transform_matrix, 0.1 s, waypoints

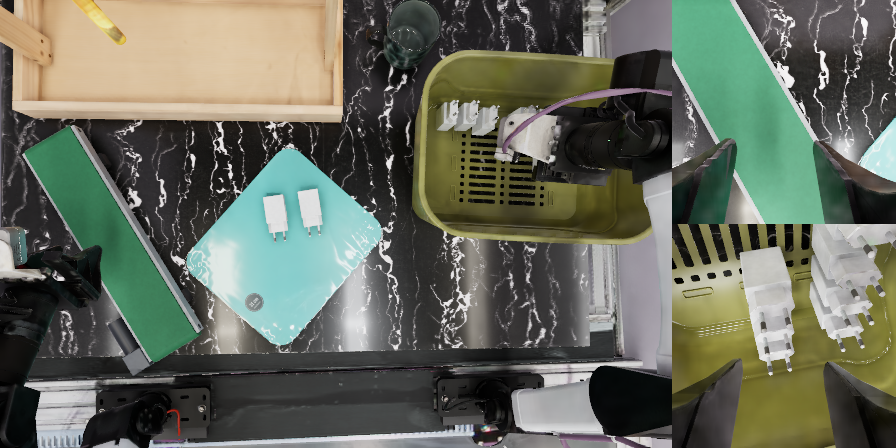R 430 -399 148, 19 -9 -98, 98 -9 19, 53. L 290 354 169, 81 0 -59, 0 -100 0, 51. Camera 313 0 741, 1 -4 -100, -2 -100 4
right matrix: 0.109 0.977 0.185 0.430 0.992 -0.094 -0.089 -0.399 -0.069 0.193 -0.979 0.148; gripper: 0.053
left matrix: 0.589 0.001 0.808 0.290 0.001 -1.000 0.001 0.354 0.808 0.000 -0.589 0.169; gripper: 0.051

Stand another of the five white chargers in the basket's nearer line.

right matrix: 0.165 0.922 0.350 0.431 0.986 -0.158 -0.048 -0.349 0.011 0.353 -0.936 0.205; gripper: 0.056
left matrix: 0.587 -0.001 0.810 0.291 -0.001 -1.000 -0.001 0.354 0.810 -0.001 -0.587 0.169
